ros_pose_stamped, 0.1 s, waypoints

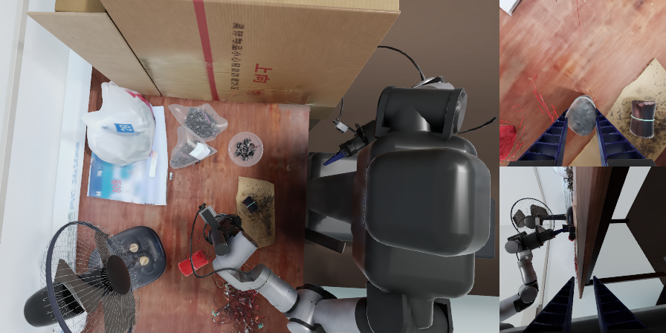R 54 -142 11, 84 54 -12, -10 -6 -99, 29. L 426 93 57, 25 -27 -93, -73 -68 0, 39. Camera 340 -24 1163, 0 -7 -100, -100 -7 0
right_pose: {position: {x: 0.0540, y: -0.1417, z: 0.0109}, orientation: {x: -0.655, y: 0.359, z: -0.319, w: 0.583}}
right_gripper: {position: 0.0293}
left_pose: {position: {x: 0.4260, y: 0.0925, z: 0.0567}, orientation: {x: 0.902, y: -0.391, z: 0.168, w: 0.075}}
left_gripper: {position: 0.0388}

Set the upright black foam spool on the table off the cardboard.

right_pose: {position: {x: 0.0539, y: -0.1417, z: 0.0109}, orientation: {x: -0.655, y: 0.358, z: -0.319, w: 0.583}}
right_gripper: {position: 0.0276}
left_pose: {position: {x: 0.4274, y: 0.0918, z: 0.0452}, orientation: {x: 0.901, y: -0.392, z: 0.170, w: 0.072}}
left_gripper: {position: 0.0219}
